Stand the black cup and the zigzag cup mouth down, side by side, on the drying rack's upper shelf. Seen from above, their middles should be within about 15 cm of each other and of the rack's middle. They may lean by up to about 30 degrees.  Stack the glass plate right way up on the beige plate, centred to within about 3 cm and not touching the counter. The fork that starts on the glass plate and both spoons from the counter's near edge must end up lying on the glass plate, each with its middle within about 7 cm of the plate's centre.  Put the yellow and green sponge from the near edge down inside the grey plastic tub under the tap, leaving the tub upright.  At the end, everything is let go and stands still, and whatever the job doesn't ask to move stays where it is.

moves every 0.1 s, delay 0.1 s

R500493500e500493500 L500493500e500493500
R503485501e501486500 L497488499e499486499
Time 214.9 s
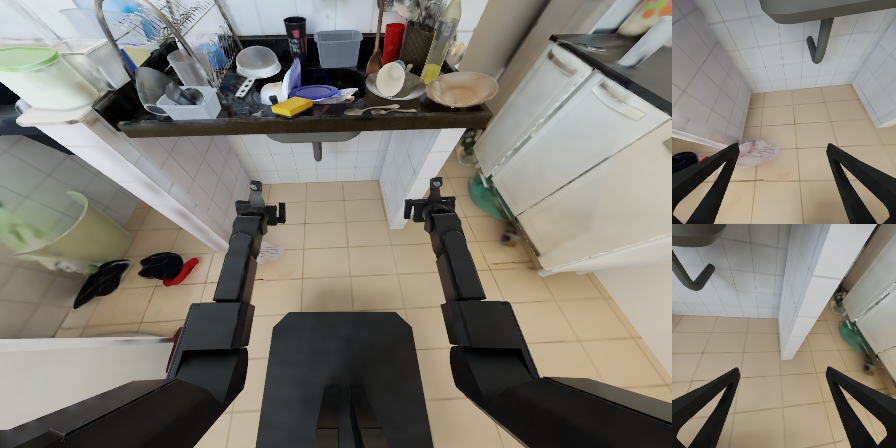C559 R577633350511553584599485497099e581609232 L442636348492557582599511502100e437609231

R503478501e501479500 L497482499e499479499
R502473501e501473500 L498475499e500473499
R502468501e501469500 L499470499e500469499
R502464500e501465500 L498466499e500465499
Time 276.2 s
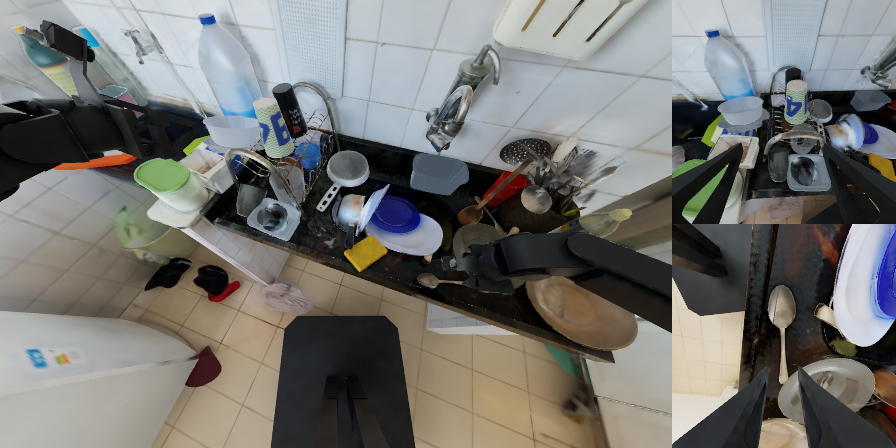C560 R583624281498600505510495599034e642550235 L427552335535542584592500461091e366516234

R494496497
R494496497
R496497498
R498498499
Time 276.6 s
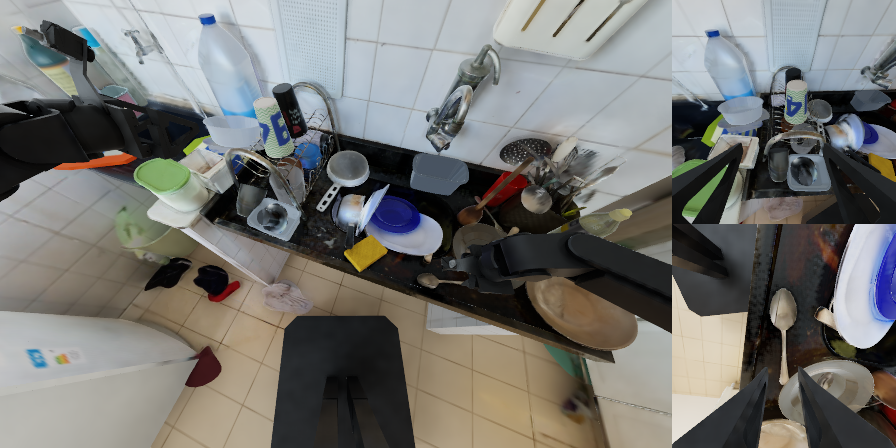C560 R582624281498600505509495599034e642550235 L427552335535542584592500461091e366516234

R499498499
R499498499
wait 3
R500505500
R500511501
R501526502
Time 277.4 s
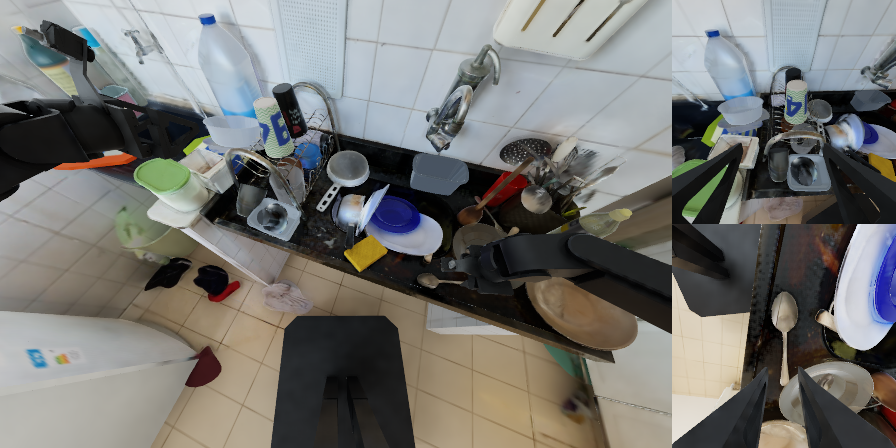C560 R580624281497600506508495600034e641552235 L427552335535542584592500461091e366516234

R503537502
R505538499497502499500
R506532498497502499500
R508524499498502498500
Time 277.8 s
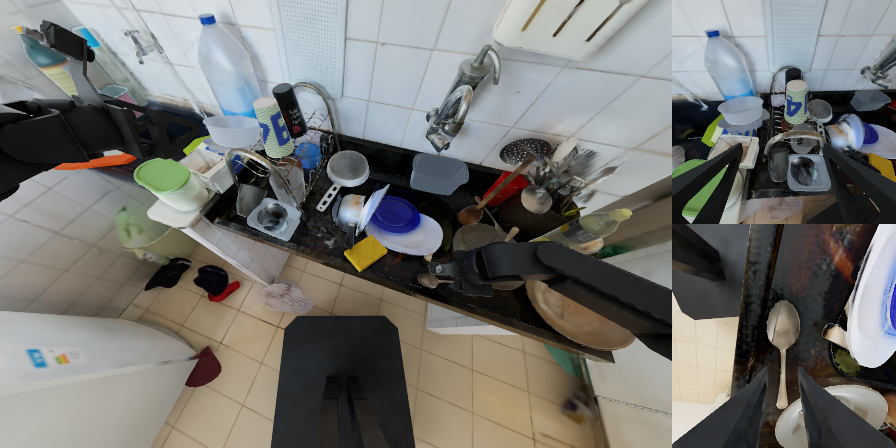C560 R578635282495600507507494600034e638558236 L427552335535542584592500461091e366516234

R507520498498502498500
R506516498
R506514498
R507511497
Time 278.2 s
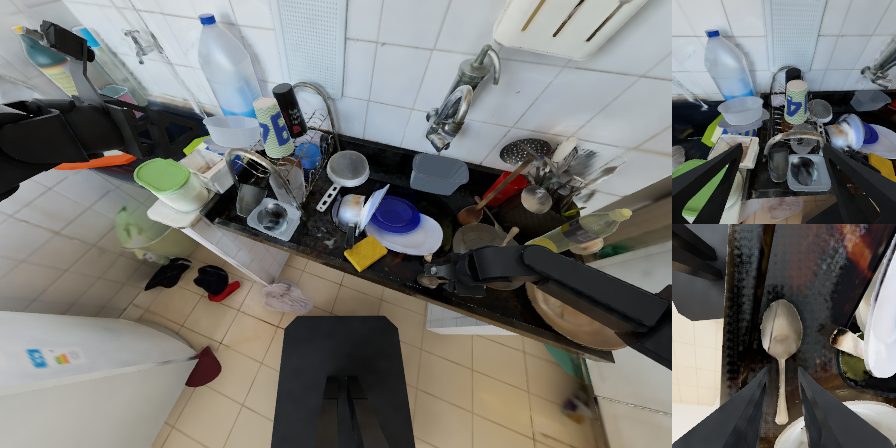C560 R579640283495600506507494600034e637561236 L427552335535542584592500461091e366516234

R506509497
R506506497
R505505497
R506505497
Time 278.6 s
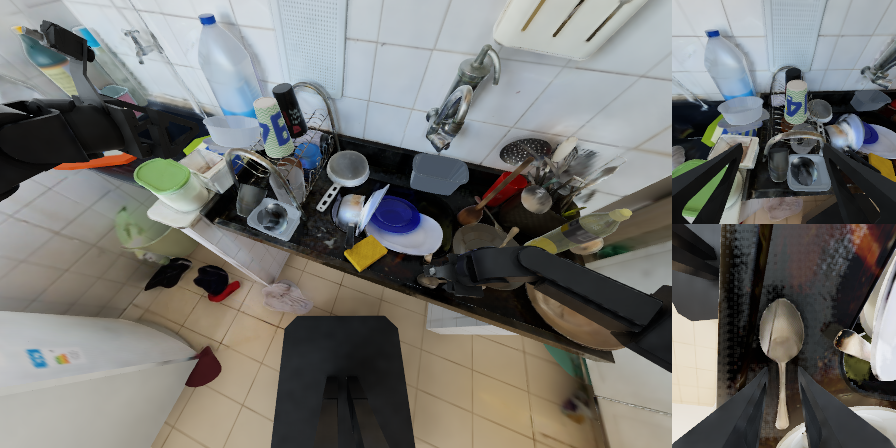C560 R579641282495600506508494600034e636562236 L427552335535542584592500461091e366516234

R506505497
R505503498
R502501499
hold
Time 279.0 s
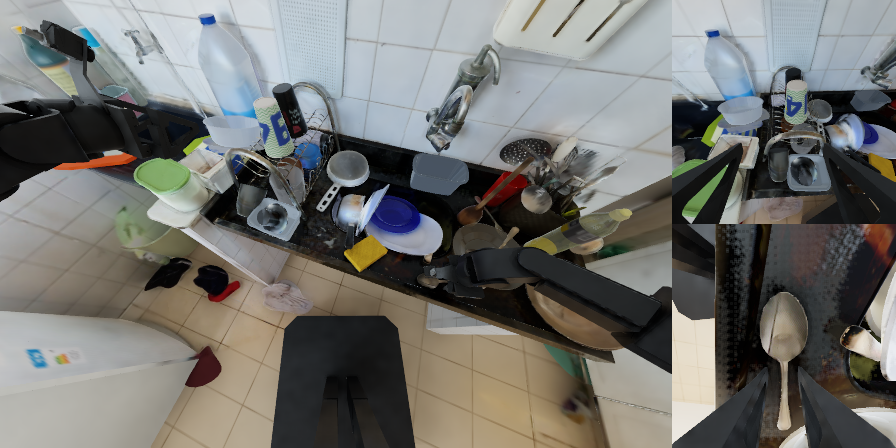C560 R580643282496600505508495600034e636562236 L427552335535542584592500461091e366516234

hold
R501501500
R501502500
R501502500500500499466
R501502500500500500466
R502500503501502500480
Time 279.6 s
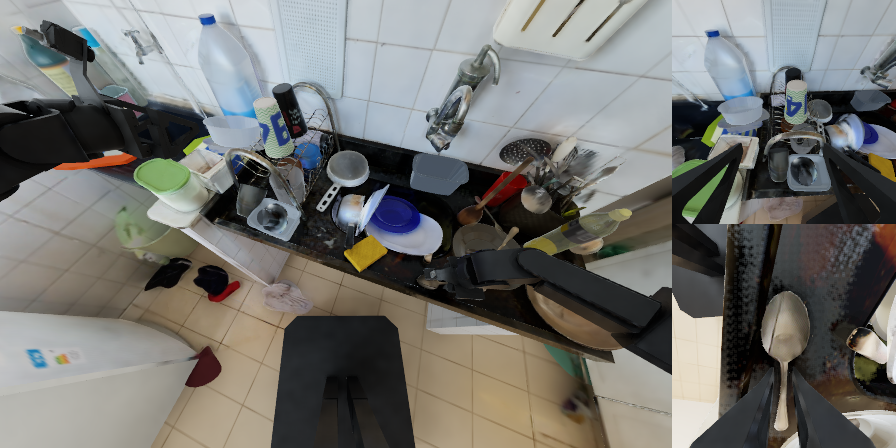C560 R580643281496600504506496600018e636562236 L427552335535542584592500461091e366516234

R500500500500500500500 B500500500
R500500500
hold
R500500502500501500514
R500498502
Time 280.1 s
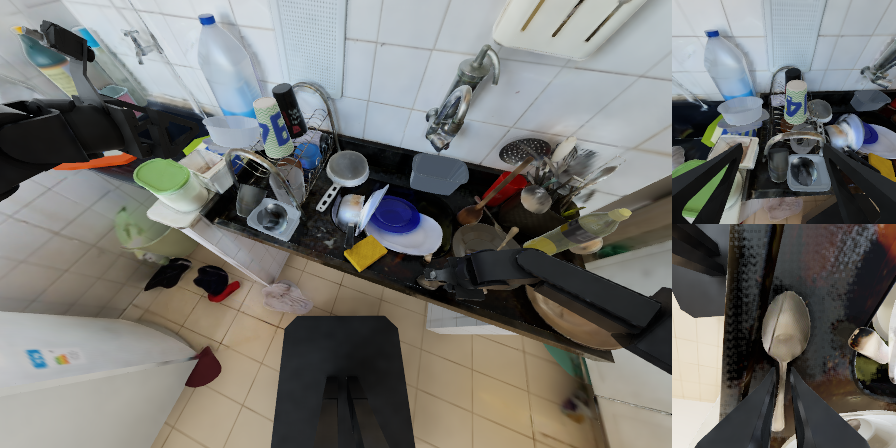C560 R580643281496600504506496600017e636562236 L427552335535542584592500461091e366516234

R500496502
R500497501500500500474
R499497501501500501471
R499497501501500500484
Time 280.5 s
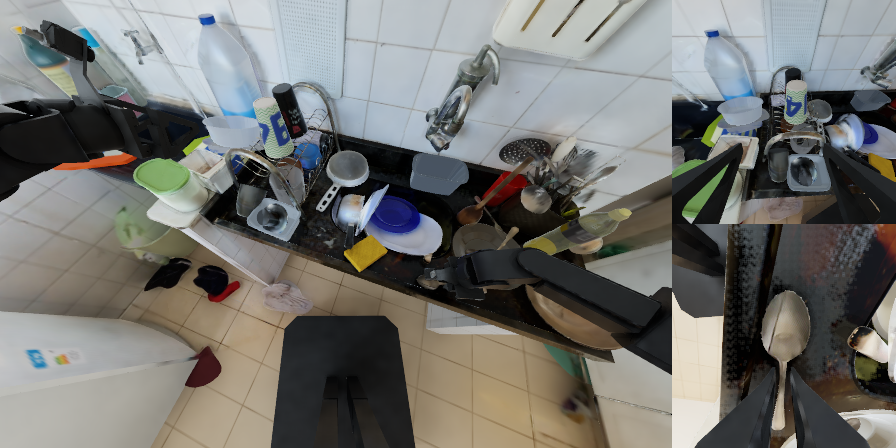C560 R580643281497600504506496600016e636562236 L427552335535542584592500461091e366516234

R500497501500500500485
R500497501500500501485
R500496498
R500495494
R499489488
R499481483
R501469487
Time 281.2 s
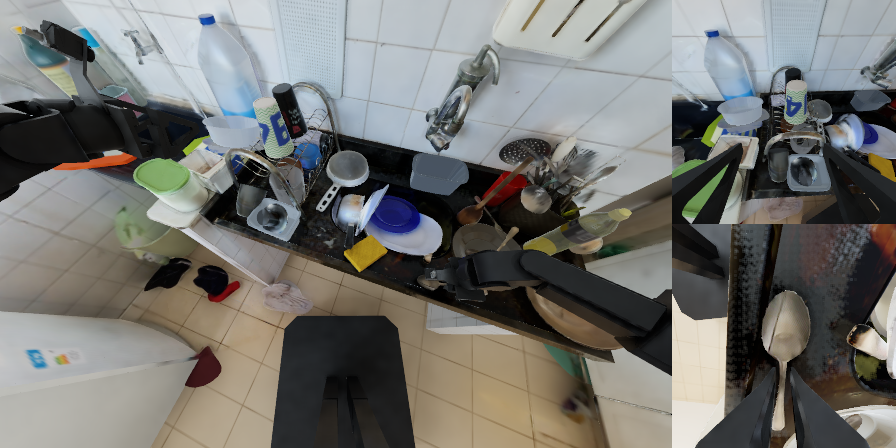C560 R580641280497600505509496600016e637561235 L427552335535542584592500461091e366516234

R502462493
R521471514504502497490
R538481530508507495490
R550488536509509494490
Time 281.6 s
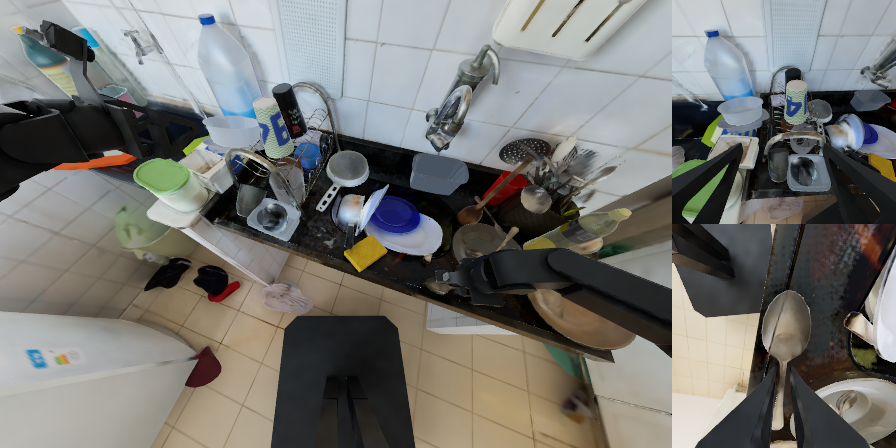C560 R582632277496600503509497600016e641553234 L427552335535542584592500461091e366516234

R558493536507510493490
R559494537506511493490
R558493538507511493490
R558493536507511493490
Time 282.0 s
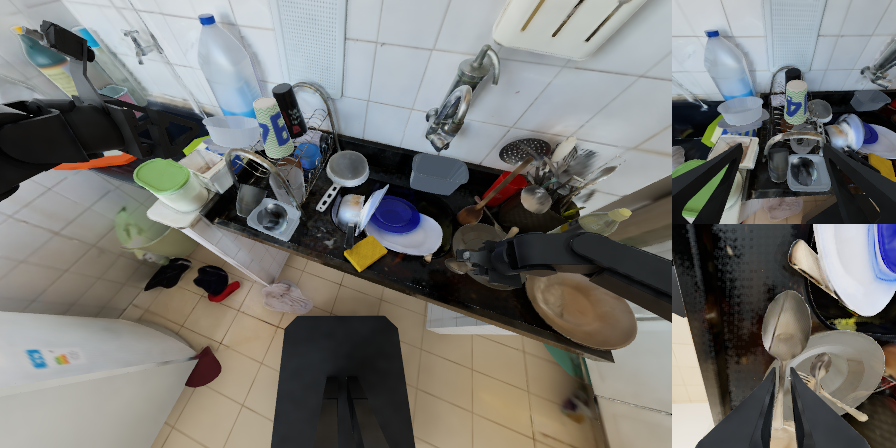C560 R599631289502599512521488597016e643547233 L427552335535542584592500461091e366516234

R559492535507511493490
R552496532506510494490
R546499529505509495490
R530506523503506497490
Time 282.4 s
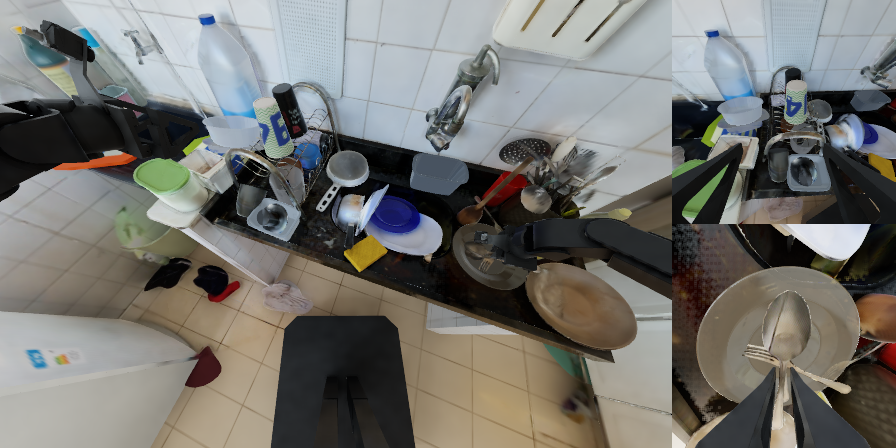C560 R617632300511598518531479593016e643545234 L427552335535542584592500461091e366516234

R518511519502504498490e494517506
R504514515
R502512512
R506505509
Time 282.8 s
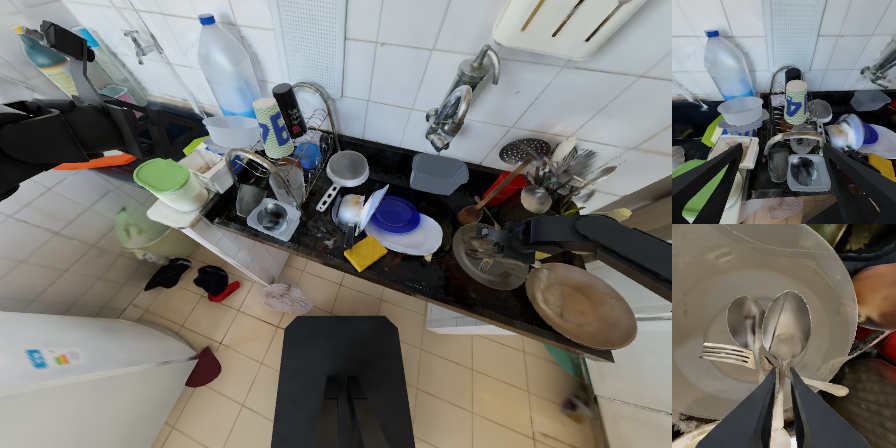C560 R623637306514597519533477591016e642550236 L427552335535542584592500461091e366516234

R505501508
R502501505
R500501504
R500500503
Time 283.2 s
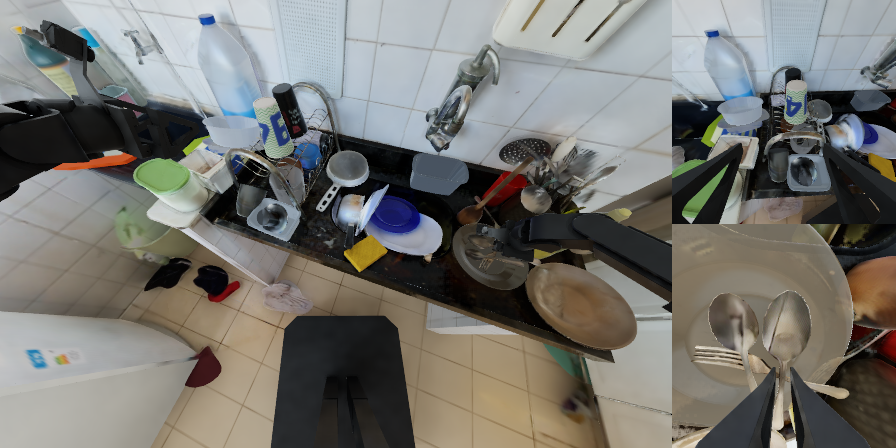C560 R625637307514597520534476591016e641551237 L427552335535542584592500461091e366516234

R500500503
R500500503
R500500503
R500501502
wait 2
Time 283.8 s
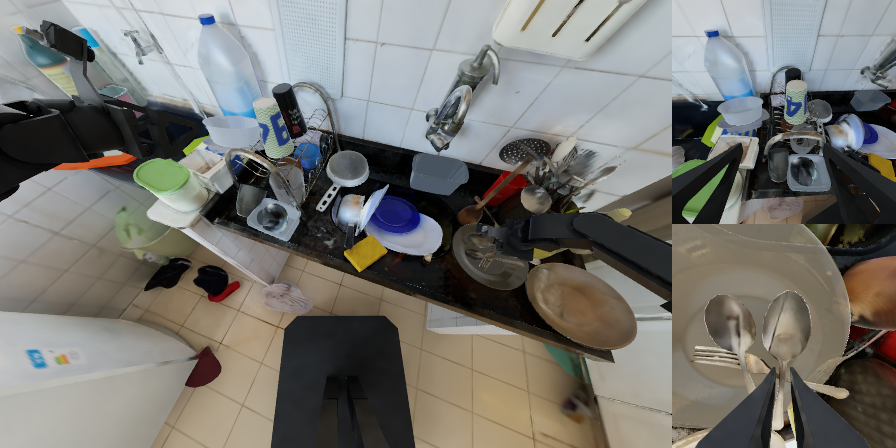C560 R625637308514597521534476591016e641551237 L427552335535542584592500461091e366516234

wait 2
R500500501500500501514
R500500501500500501513
R500500500500500500511
hold
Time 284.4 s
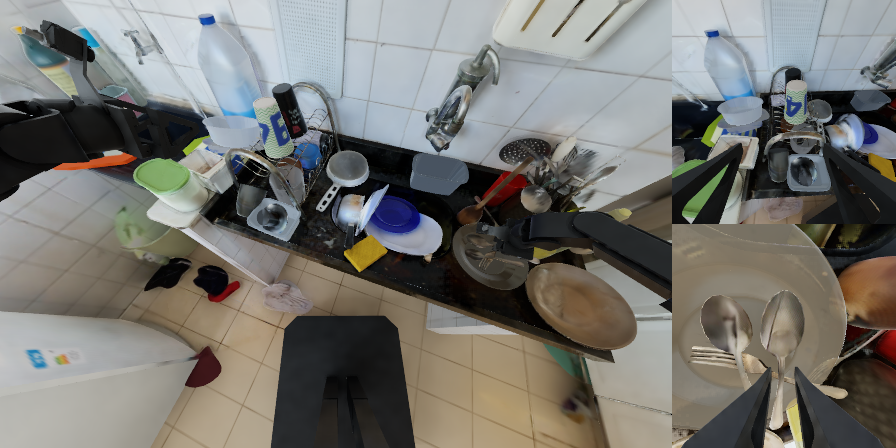C560 R625637309514597521535475590026e641551237 L427552335535542584592500461091e366516234

hold
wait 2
R498494497501500500500
R496488494502500499500
R494476483503498498500
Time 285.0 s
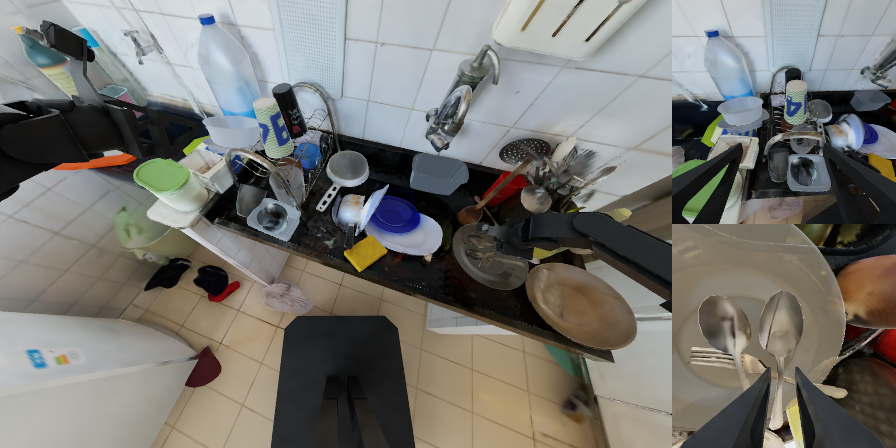C560 R624638308514597521536475590027e642550236 L427552335535542584592500461091e366516234

R495464477506497497500
R502466461505493498496
R500479445501489501500
R501491431497487501492
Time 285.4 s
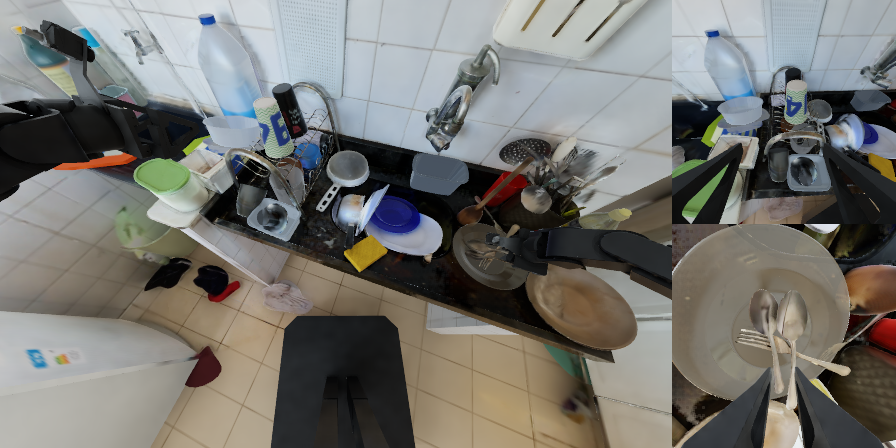C560 R623631296512595528533470590025e645538230 L427552335535542584592500461091e366516234

R500491432498487501495
R501496438497488500493
R498504439494488501500
R499513465496494501500
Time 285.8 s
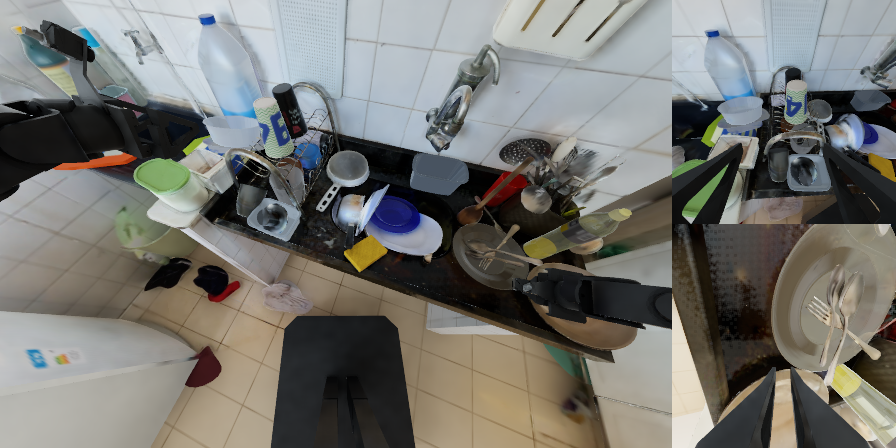C560 R624630272506595530520470593015e648518231 L427552335535542584592500461091e366516234

R502520483497498500500
R503519502
R505518503
R507508507
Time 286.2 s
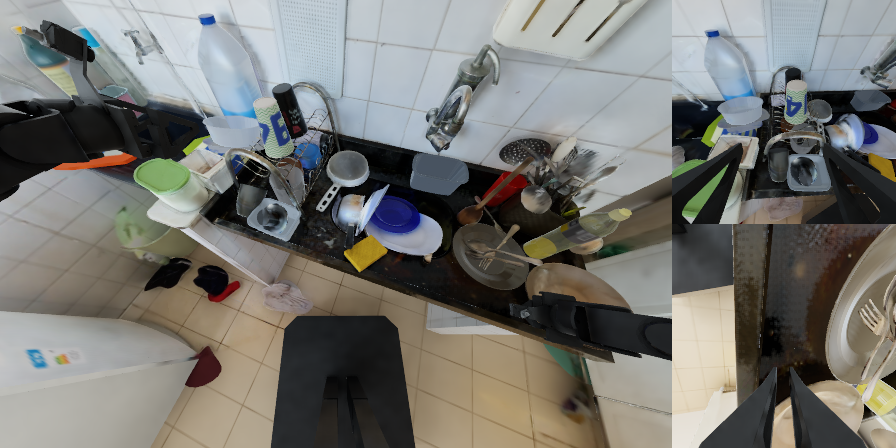C560 R623639262503597525517475595014e648522229 L427552335535542584592500461091e366516234

R506504507
R504500507
R503498507
R503496506
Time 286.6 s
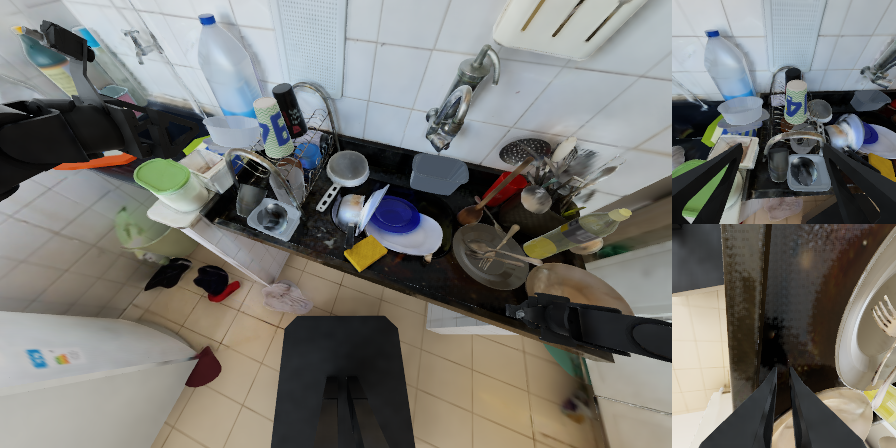C560 R624642263504597525517474595014e648526228 L427552335535542584592500461091e366516234

R503496507
R503496506
R503497505
R502497504
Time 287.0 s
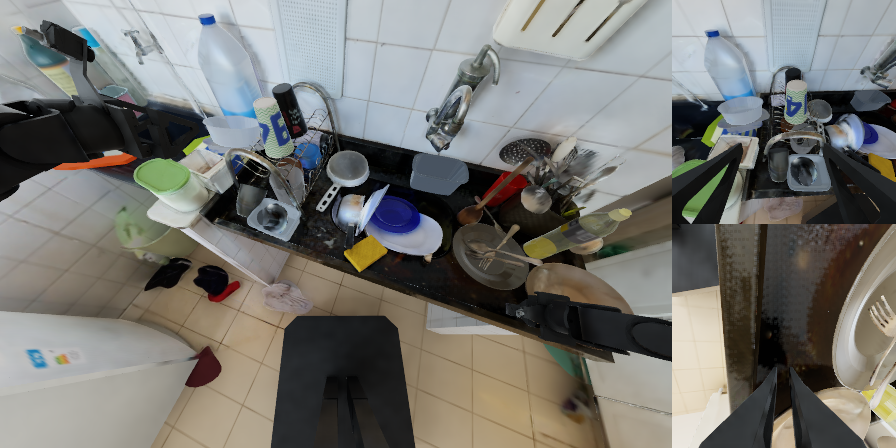C560 R624642263504597526517474595014e648526228 L427552335535542584592500461091e366516234

R502497503
R502497502
R501498501
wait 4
R502499500
R504499501
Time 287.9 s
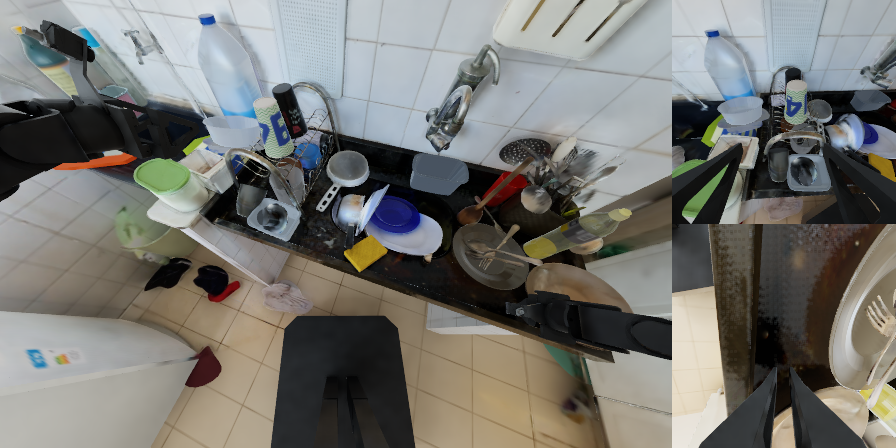C560 R624641264504596527517473595014e648526228 L427552335535542584592500461091e366516234

R511499501
R516499502
R519498502
R519497502
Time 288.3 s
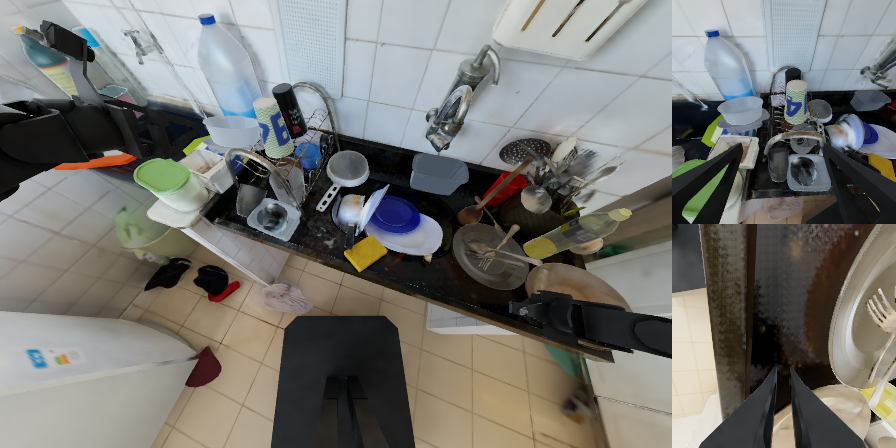C560 R626642264502596527517473595014e648525228 L427552335535542584592500461091e366516234

R516497502
R515498501
R513498501
R511498500
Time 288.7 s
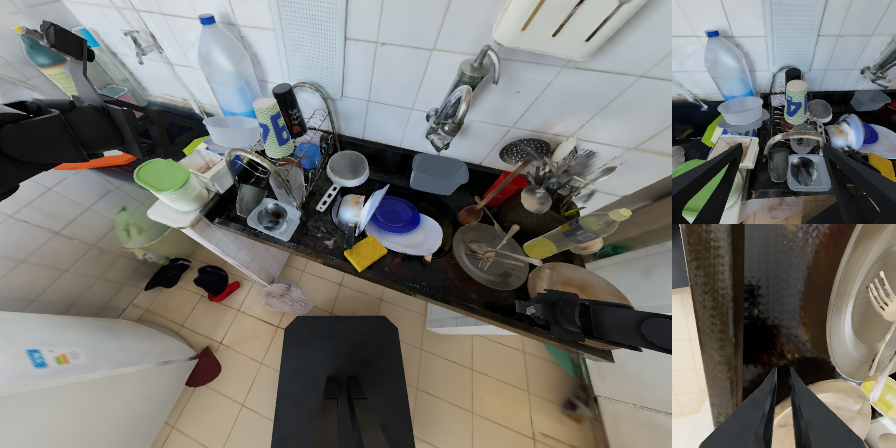C560 R630642265502596527517473595014e648524228 L427552335535542584592500461091e366516234

R508497500
R507497500
R502497500
R498497499
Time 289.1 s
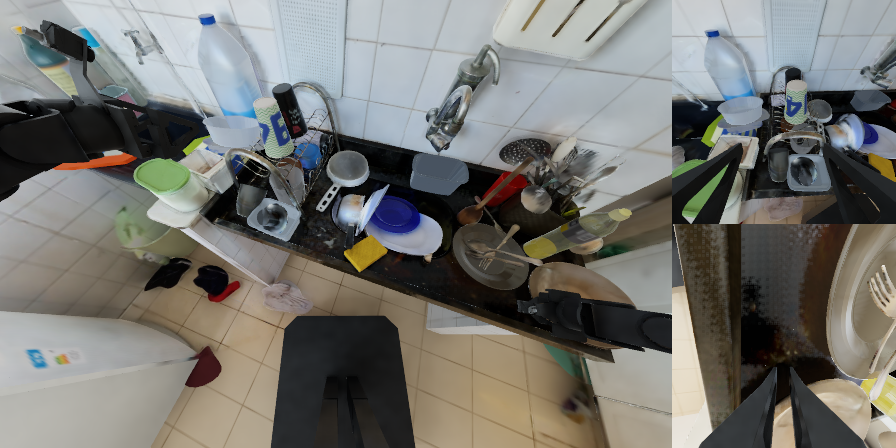C560 R631642265503596527517473595014e648524229 L427552335535542584592500461091e366516234

R487496498
R477495497
R470484494500499502500
R470473491501499503500
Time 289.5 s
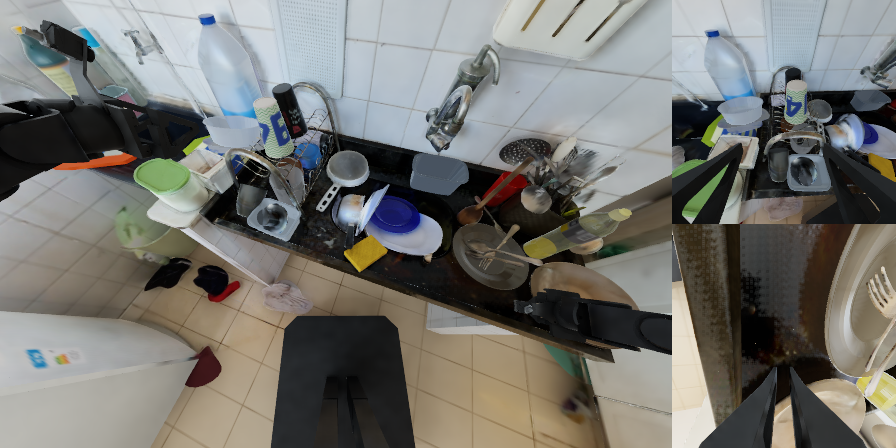C560 R629640266507596528517471594014e648523229 L427552335535542584592500461091e366516234

R471472487511500499500
R469479487521502495500
R457492474519503498507
R454495476520505501507
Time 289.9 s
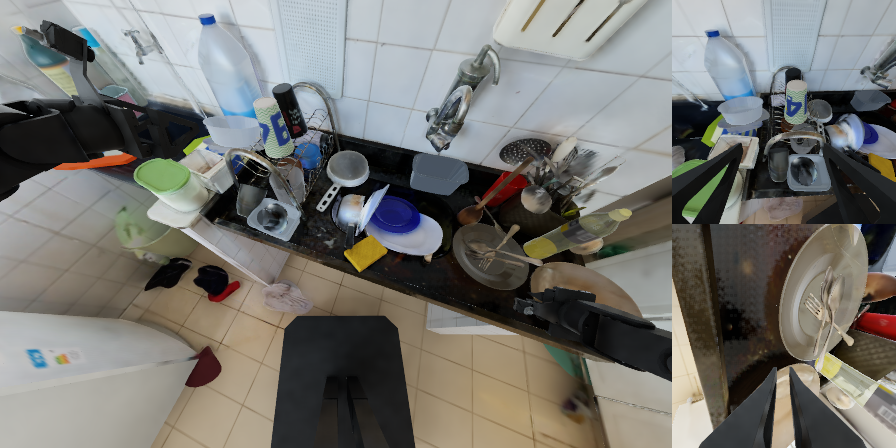C560 R623628269516583554514444582015e647521231 L427552335535542584592500461091e366516234

R458495481522506501507
R464496483522507499500
R476507489514506500500
R489518495506504501500
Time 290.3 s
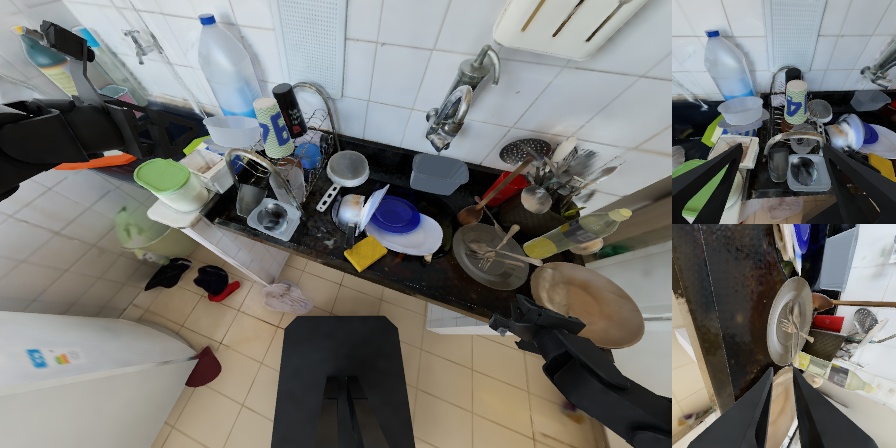C560 R608623267523558579516418555022e646538220 L427552335535542584592500461091e366516234

R501517504503502498500
R503518509
R501514506
R502509502
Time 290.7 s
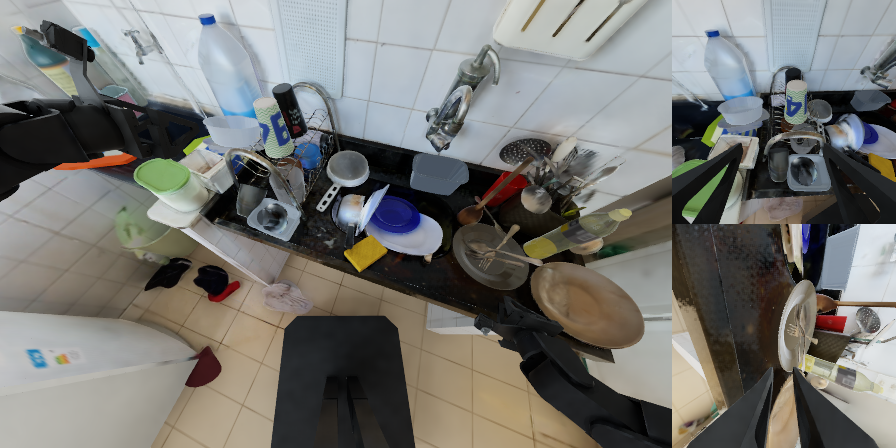C560 R607629268525554580516416552022e643547215 L427552335535542584592500461091e366516234

R500506499
R499504498
R497503498
R497503498
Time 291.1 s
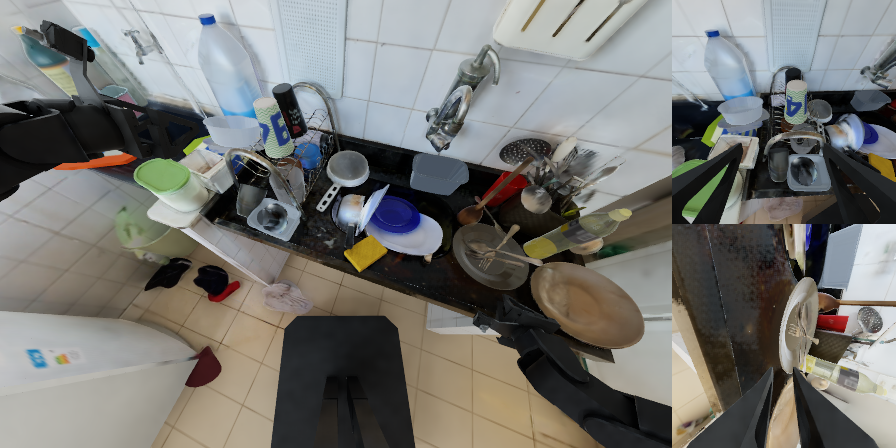C560 R608630269525554580516416552022e643548215 L427552335535542584592500461091e366516234

R497503498
R497502498
R498502498
R499501498
hold
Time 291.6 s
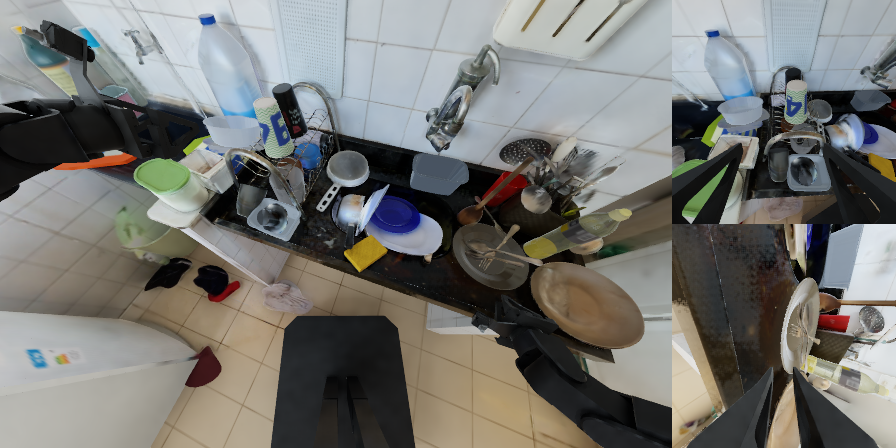C560 R607631269525554580517416552022e643549214 L427552335535542584592500461091e366516234

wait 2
R502503504
R504506508
R506509515
R507512518
R508509519
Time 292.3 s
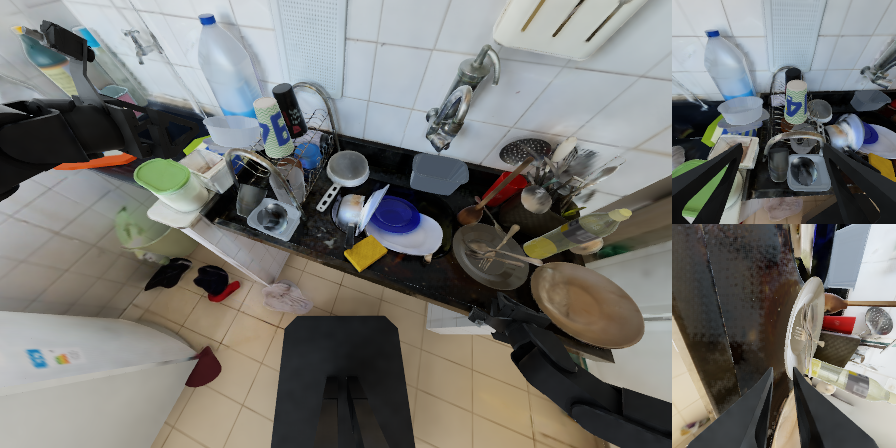C560 R608635272525556579517417553022e642551215 L427552335535542584592500461091e366516234

R508505518
R507502515
R506501514
R504501511
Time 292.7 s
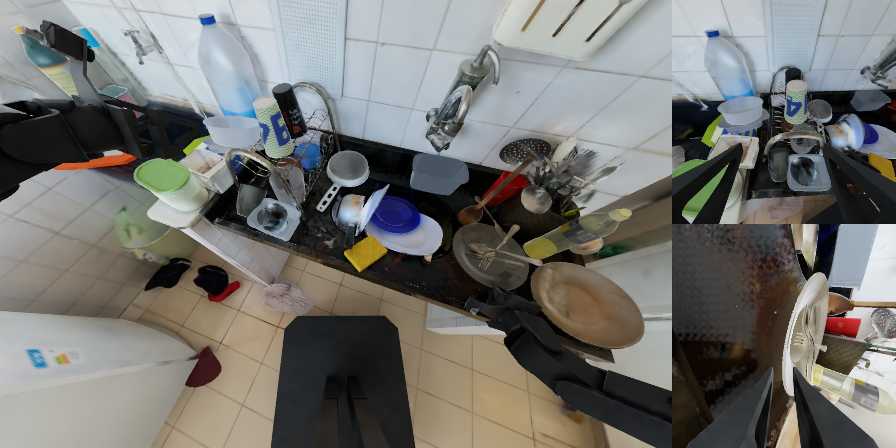C560 R610638278525555579517417553022e641553216 L427552335535542584592500461091e366516234

R504500509
R503499507
R502498505
R501498504
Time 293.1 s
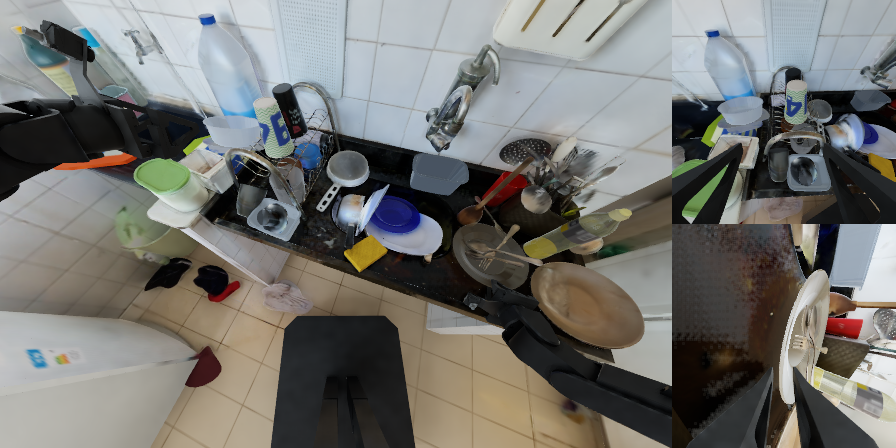C560 R611639280525555579517417553022e641554217 L427552335535542584592500461091e366516234

R501498503
R501498502
R501498502
R501498502
R501498501
hold
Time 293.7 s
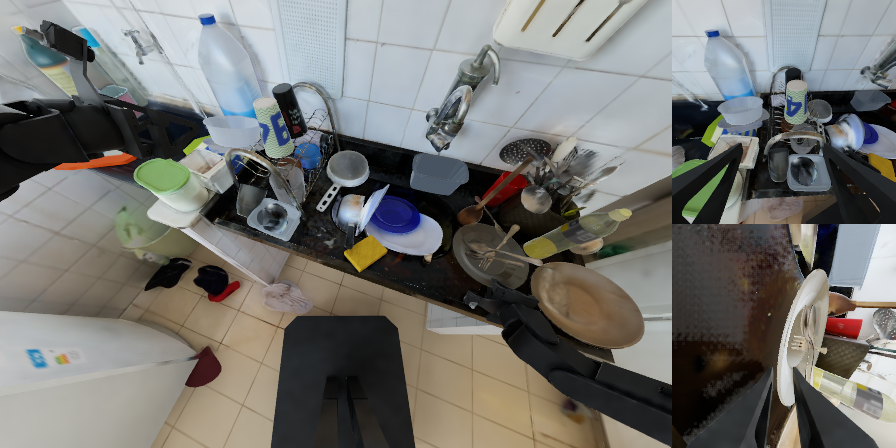C560 R612638281525555580517416552022e641554217 L427552335535542584592500461091e366516234

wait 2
R500497502500500500490
R501494503500500500490
R501491504502500500490
R501487505504499499500
